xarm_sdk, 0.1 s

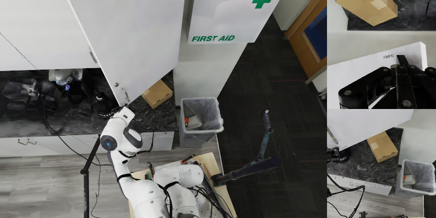R 427 189 487, 77 -21 -61, 25 97 -1, 0. Camera -60 96 1356, 43 -11 -90, -25 -97 0
arm.set_servo_cartesian([426.9, 188.8, 487.3, -178.7, 52.6, 166.6])
arm.set_gripper_position(3)

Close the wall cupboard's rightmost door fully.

arm.set_servo_cartesian([477.7, 218.0, 487.0, -181.4, 54.4, 165.0])
arm.set_gripper_position(0)
